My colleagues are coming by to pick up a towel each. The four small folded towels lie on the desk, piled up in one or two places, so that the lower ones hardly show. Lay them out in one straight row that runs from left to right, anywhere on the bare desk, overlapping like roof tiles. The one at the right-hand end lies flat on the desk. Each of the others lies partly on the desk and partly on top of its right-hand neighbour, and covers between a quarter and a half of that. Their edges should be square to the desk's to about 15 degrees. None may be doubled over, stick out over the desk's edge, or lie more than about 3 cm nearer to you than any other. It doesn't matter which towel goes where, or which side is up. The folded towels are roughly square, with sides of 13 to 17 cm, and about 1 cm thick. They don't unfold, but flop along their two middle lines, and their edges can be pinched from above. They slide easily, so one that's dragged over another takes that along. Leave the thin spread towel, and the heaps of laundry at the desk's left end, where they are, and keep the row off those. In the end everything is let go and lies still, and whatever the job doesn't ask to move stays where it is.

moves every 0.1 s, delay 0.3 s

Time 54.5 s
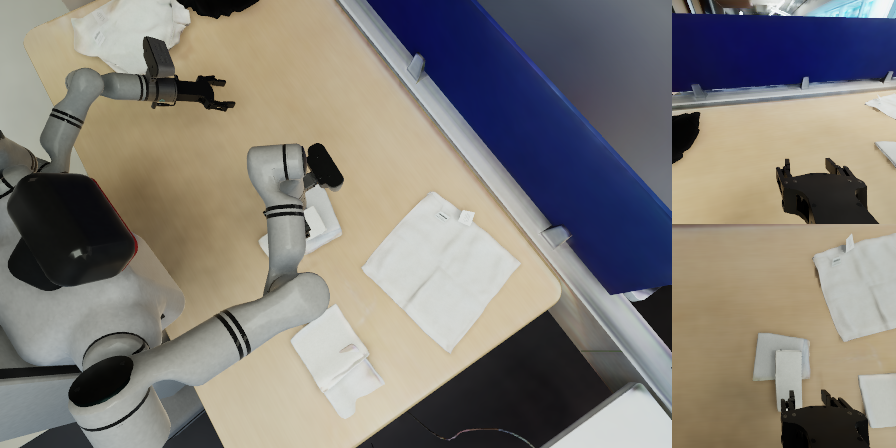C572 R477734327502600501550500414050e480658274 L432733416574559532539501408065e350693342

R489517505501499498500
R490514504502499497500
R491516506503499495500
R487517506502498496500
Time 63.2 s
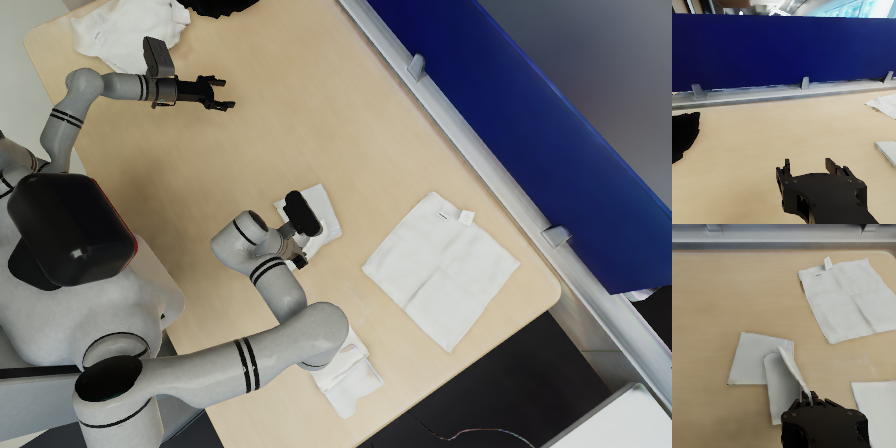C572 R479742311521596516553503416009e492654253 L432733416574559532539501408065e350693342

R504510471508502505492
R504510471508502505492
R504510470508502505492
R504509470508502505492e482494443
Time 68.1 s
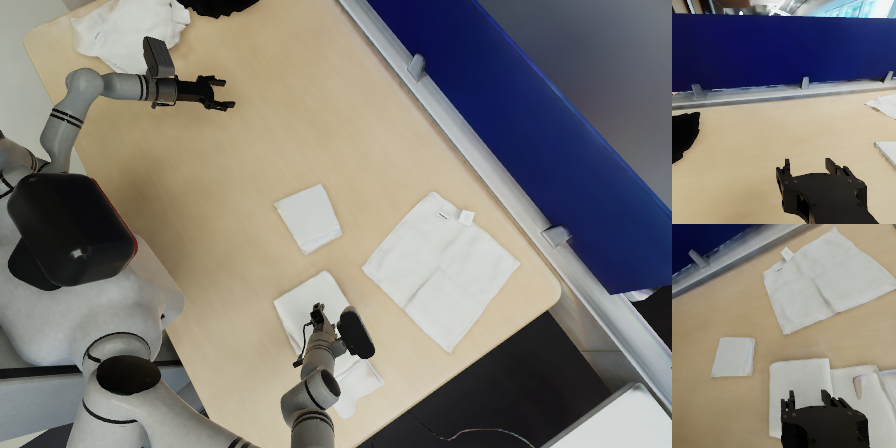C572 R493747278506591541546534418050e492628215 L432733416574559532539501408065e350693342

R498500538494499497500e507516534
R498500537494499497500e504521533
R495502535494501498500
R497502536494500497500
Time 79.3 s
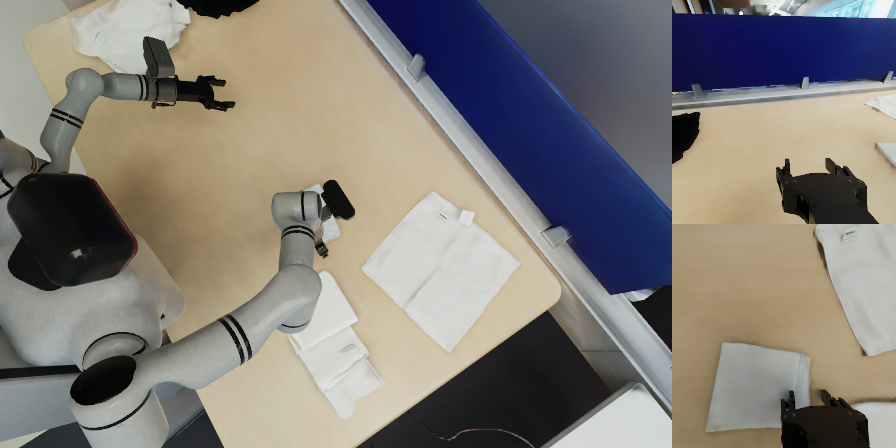C572 R488764322506600503551500414050e482659272 L432733416574559532539501408065e350693342

hold
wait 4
R501501499500500500460
R501503499500500500460
R500504499500500500462
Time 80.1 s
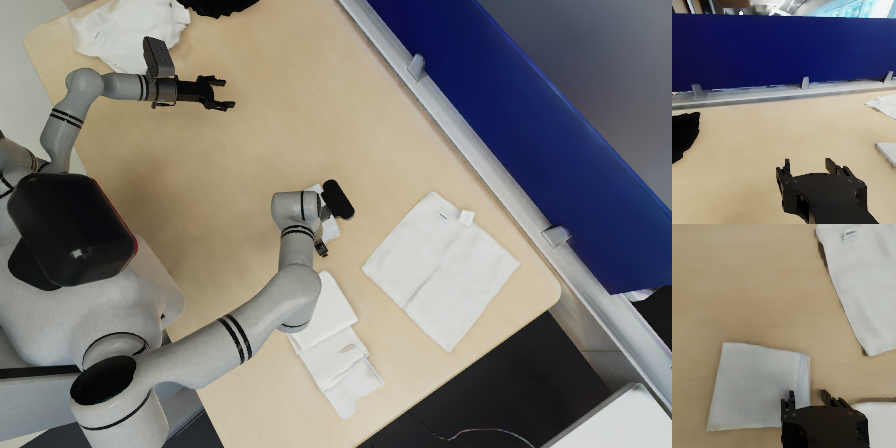C572 R488764322506600504551500414050e482659272 L432733416574559532539501408065e350693342

R499504500500500500482
R499503501500500500492
R499502501500500500492
R499501501500500500492
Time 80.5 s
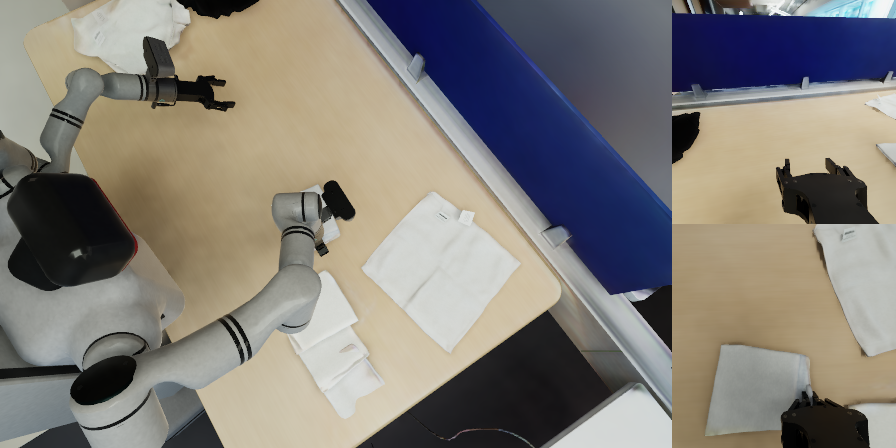C572 R488764322506600503551500414009e482659272 L432733416574559532539501408065e350693342

hold
hold
hold
hold
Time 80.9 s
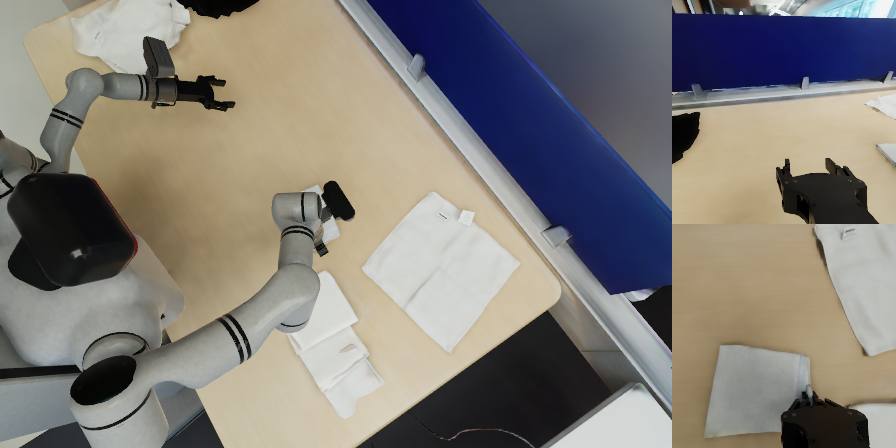C572 R488765322507600503551499414009e482659272 L432733416574559532539501408065e350693342

hold
R500496502
R500491503
R500488502
R502488501
R502489502
R502489502
R501488502
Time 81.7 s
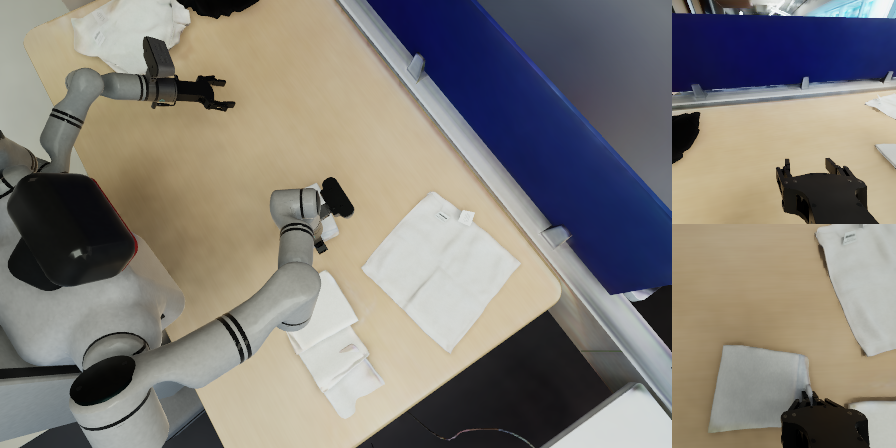C572 R488761323506600503551500414009e482657273 L432733416574559532539501408065e350693342

R502488502
R502493501
R502497499
hold
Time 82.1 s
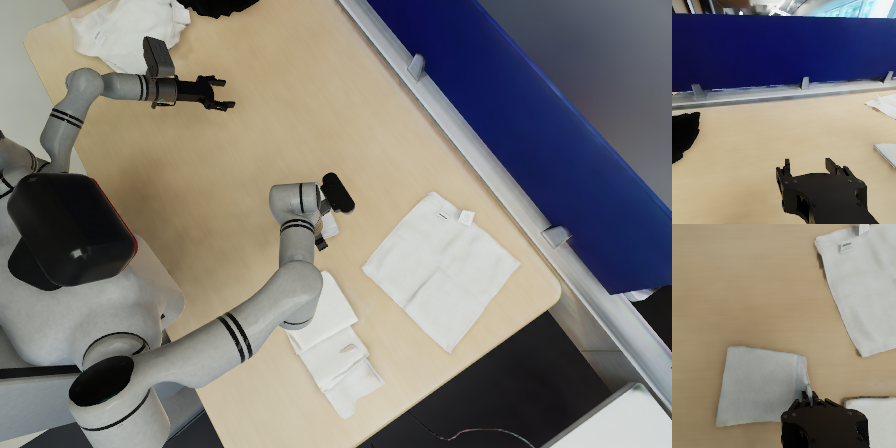C572 R488757324506600503551500414009e483655273 L432733416574559532539501408065e350693342

hold
hold
hold
hold
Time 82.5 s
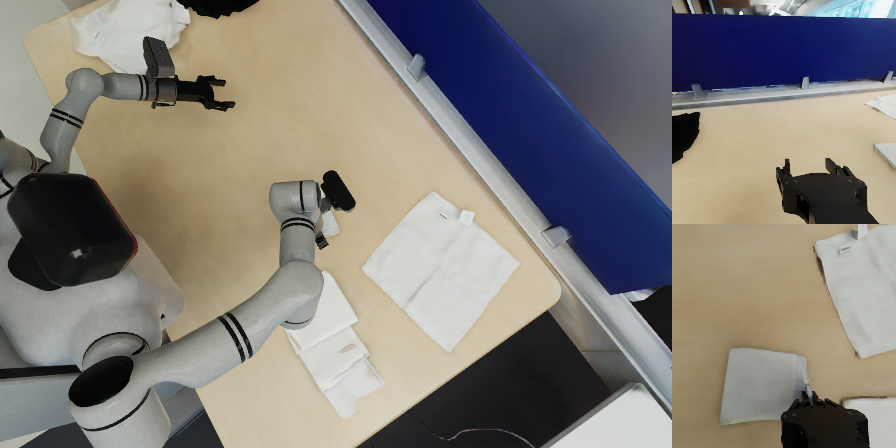C572 R488757324507600503551499414009e484654273 L432733416574559532539501408065e350693342

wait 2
R492499488500499501492
R485499477
R486499469
R487498470500498499492
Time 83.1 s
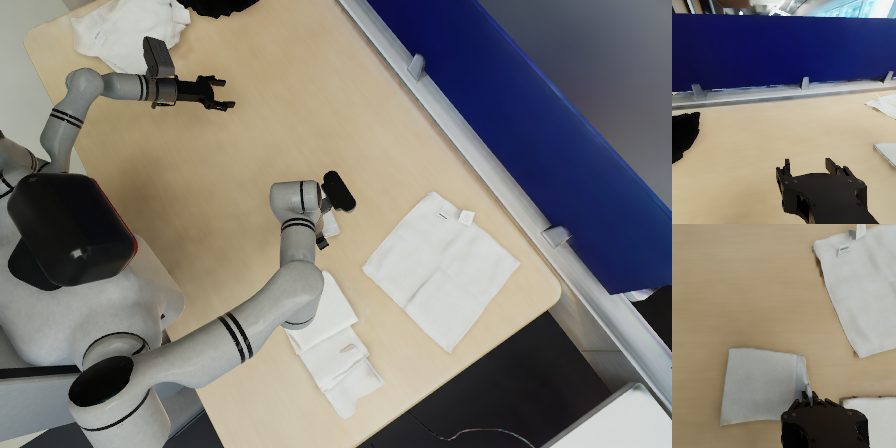C572 R487756323506600504551500414009e485654270 L432733416574559532539501408065e350693342

R487498470
R486499470500498499492
R486499470
R485499470500498500492e504506477
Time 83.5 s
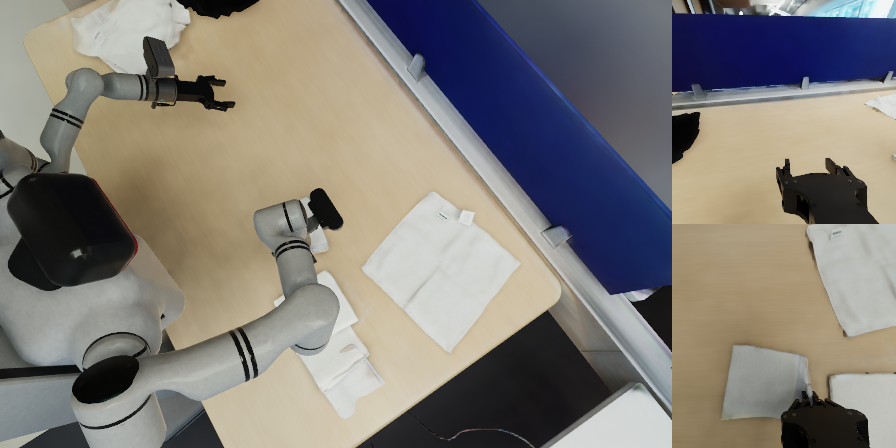C572 R479755311505600504553501415009e490654261 L432733416574559532539501408065e350693342

R488499471e503507476
R490499472499498500492
R494500472
R498500471
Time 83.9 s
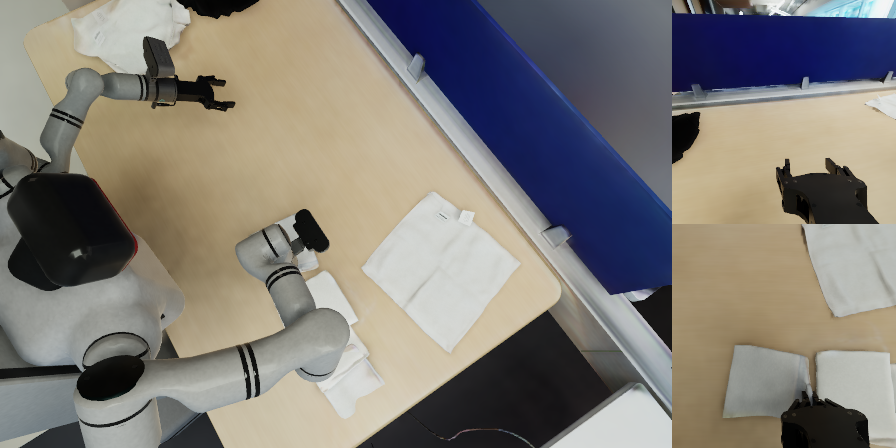C572 R473755299505600504554501416009e492654253 L432733416574559532539501408065e350693342

R505501471
R509501474
R508501484e500501478
R506503487e498504481
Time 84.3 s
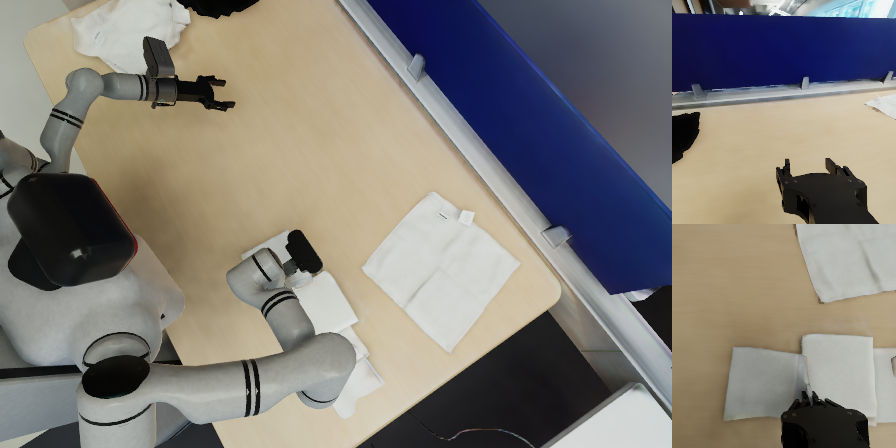C572 R471755288505600503556500417009e493654244 L432733416574559532539501408065e350693342

R506505487
R506505486
R504503492
R503504495
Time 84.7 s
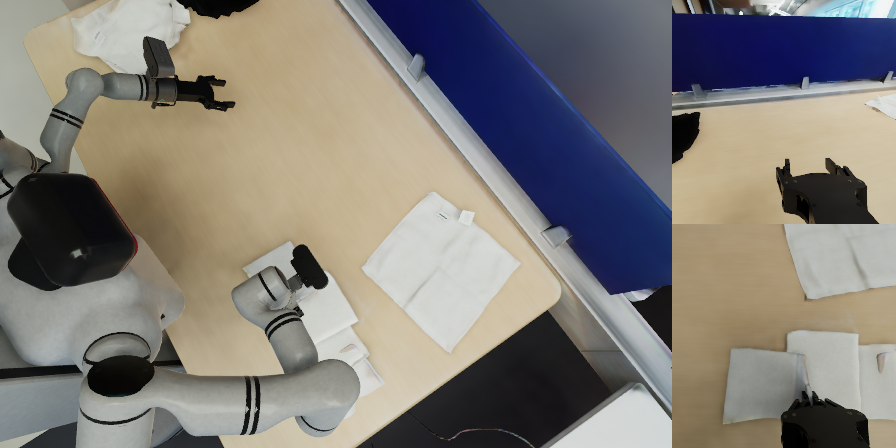C572 R474756281505600503556500417009e493654236 L432733416574559532539501408065e350693342

R502506497
R503506496
R503506496
R503506496e496506492
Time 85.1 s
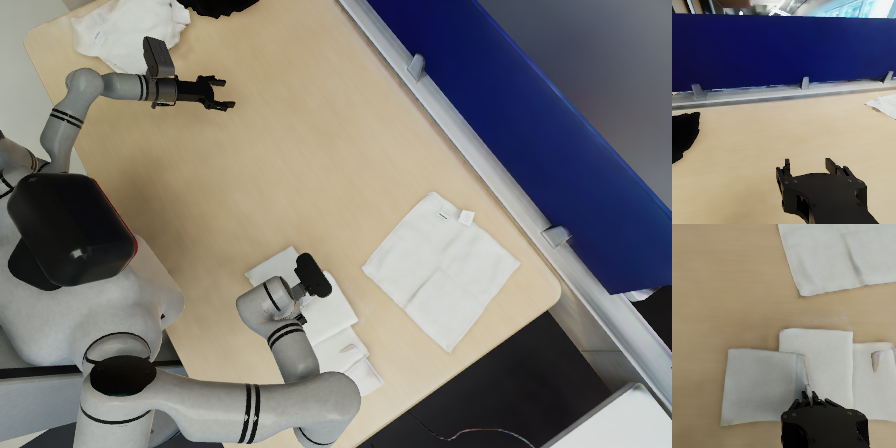C572 R475757278506600503555500417009e493654233 L432733416574559532539501408065e350693342

R503506496e496507491
R501505497
R500503499
hold
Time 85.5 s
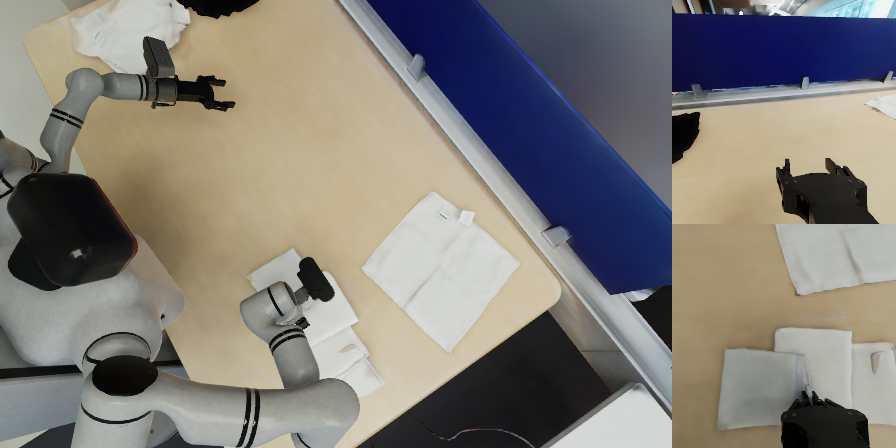C572 R477760277506600503556500417009e492656231 L432733416574559532539501408065e350693342

hold
hold
hold
hold
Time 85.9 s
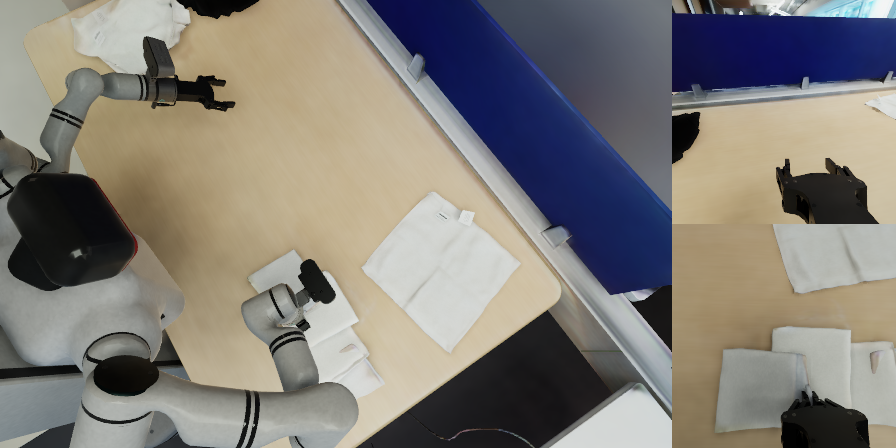C572 R477760276506600503555500417009e492657230 L432733416574559532539501408065e350693342

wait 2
R501500501500502500492
R502500501500504500492
R503500502500505500492
R503500501500505500492
R502500500500503500492
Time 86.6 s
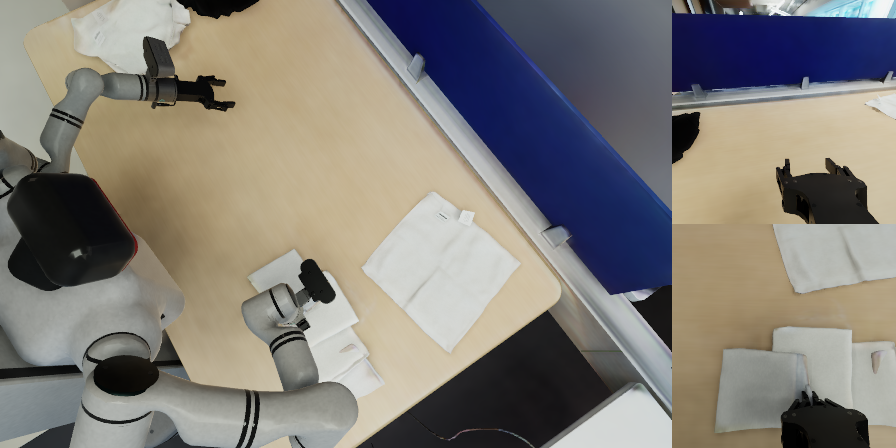C572 R477760277506600503554500416009e492657230 L432733416574559532539501408065e350693342

R501500500
hold
hold
hold
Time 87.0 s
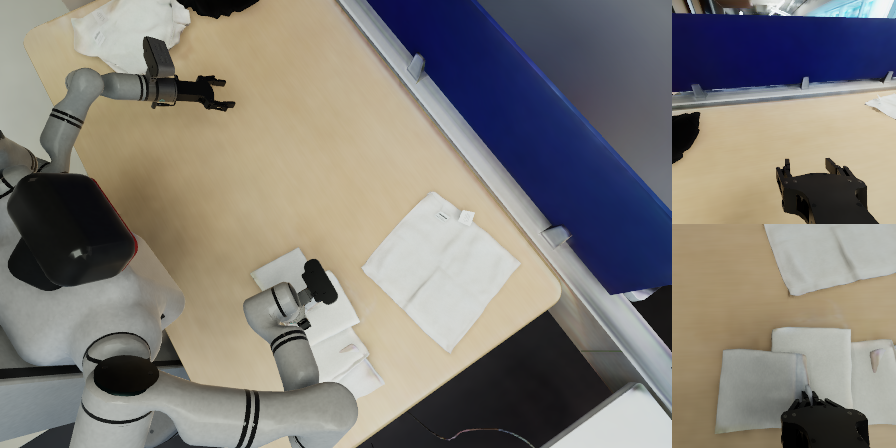C572 R478760277506600503550500414009e491657230 L432733416574559532539501408065e350693342

hold
R500499500500501500540
R500499500500501500540
R500491500500500500534
R500483500500500500514
R511472492
R519465484499500501500
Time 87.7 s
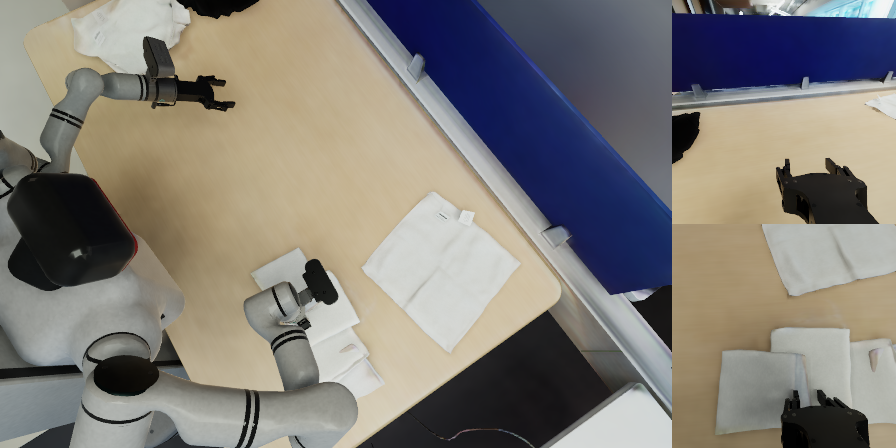C572 R477759277505600503550500413047e492655229 L432733416574559532539501408065e350693342

R527460479
R528458479499501501500
R528458477498501502500e496461473
R529458477e493464474
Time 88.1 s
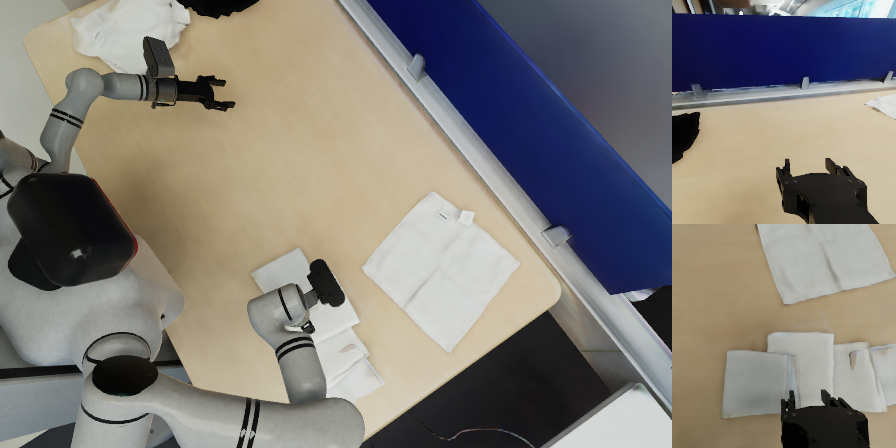C572 R482746273504600503550501414049e494645224 L432733416574559532539501408065e350693342

R527460474498503501500
R527459474498502502500
R517475484
R507492493499503499500
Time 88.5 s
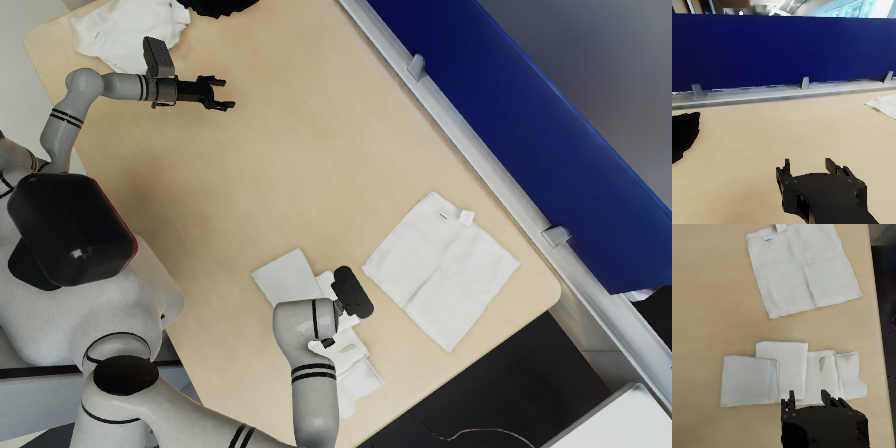C572 R493729265500600501551501414049e492630215 L432733416574559532539501408065e350693342

R499500498
hold
hold
hold
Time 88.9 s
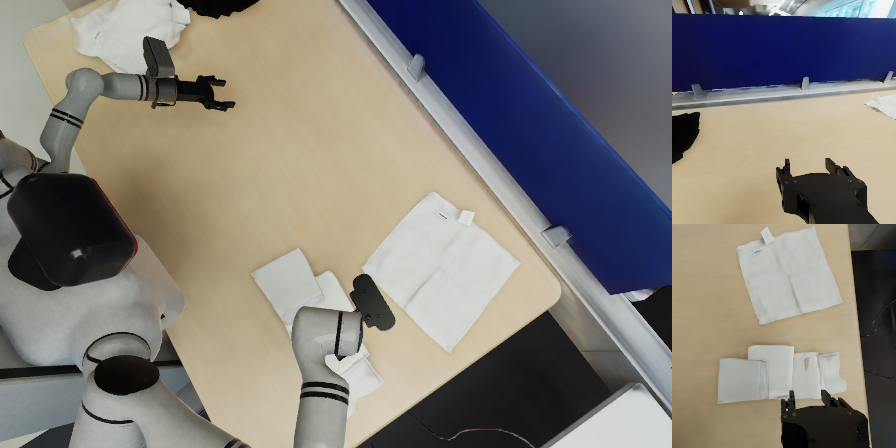C572 R497723261500600500550500413049e490623212 L432733416574559532539501408065e350693342

hold
hold
hold
hold
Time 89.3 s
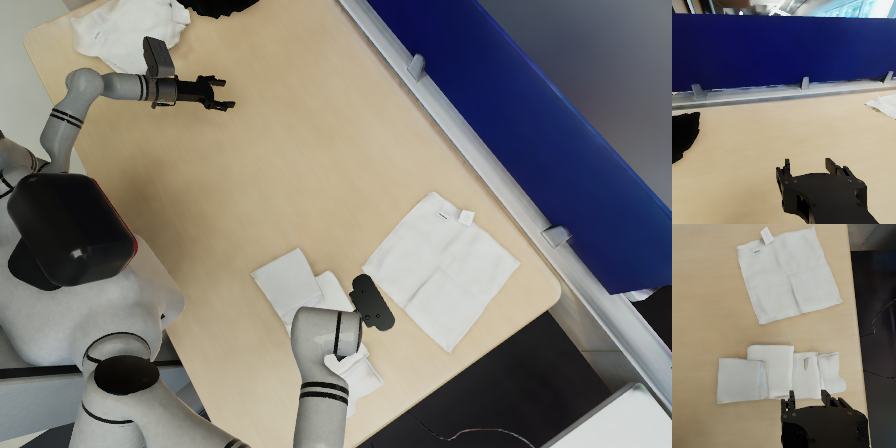C572 R497723261500600500550500413049e490623212 L432733416574559532539501408065e350693342

hold
hold
hold
hold
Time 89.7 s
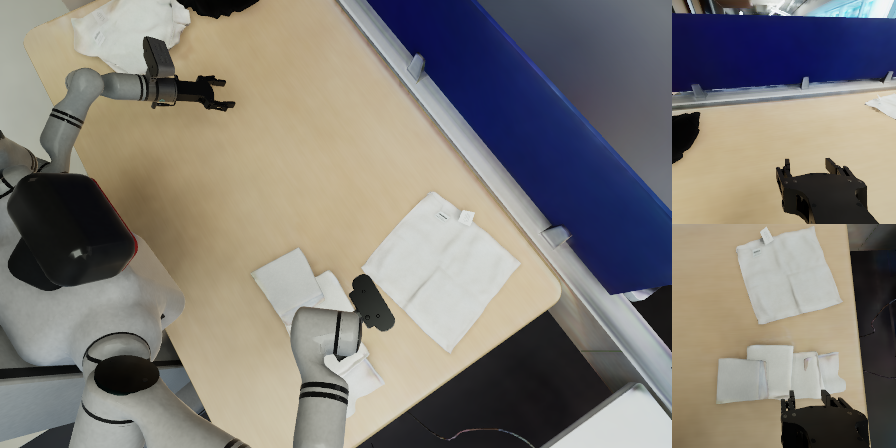C572 R497723261500600500549500413049e490623212 L432733416574559532539501408065e350693342

hold
hold
hold
hold
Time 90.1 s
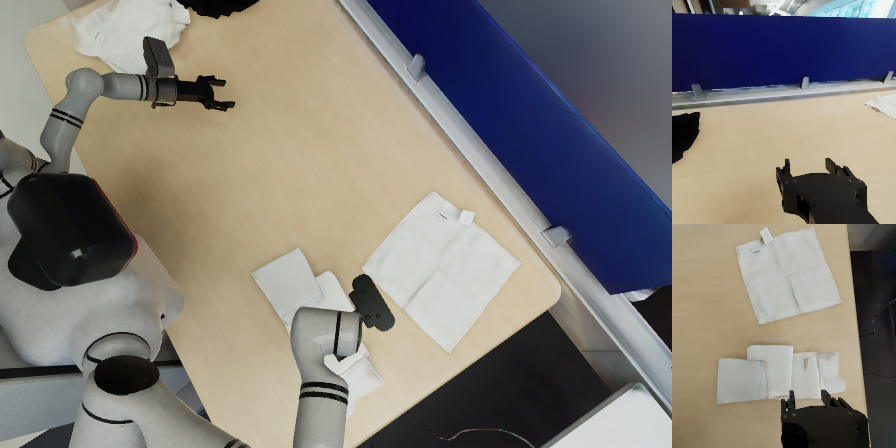C572 R497723261500600500549500413049e490623212 L432733416574559532539501408065e350693342

done
